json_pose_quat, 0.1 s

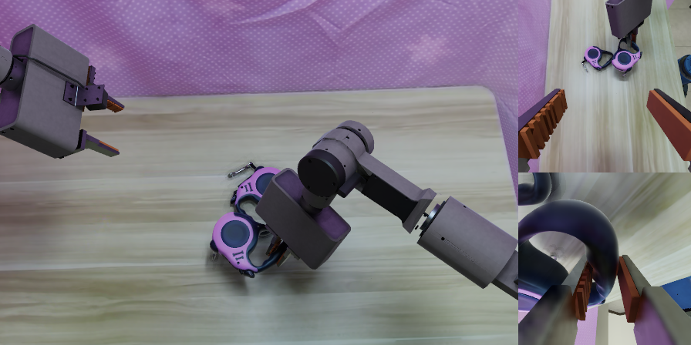R 375 -27 88, -25 32 -91, -73 -68 -3, 17. L 475 202 348, 0 -56 -83, -100 1 0, 61. Camera 86 4 1069, 41 0 -91, 0 -100 0
{"right": {"position": [0.375, -0.027, 0.088], "rotation": [0.096, -0.897, 0.390, 0.184], "gripper": 0.017}, "left": {"position": [0.475, 0.202, 0.348], "rotation": [0.207, 0.674, -0.679, 0.207], "gripper": 0.061}}

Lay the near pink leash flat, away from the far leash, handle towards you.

{"right": {"position": [0.378, -0.018, 0.088], "rotation": [0.105, -0.878, 0.431, 0.180], "gripper": 0.000}, "left": {"position": [0.476, 0.202, 0.348], "gripper": 0.062}}
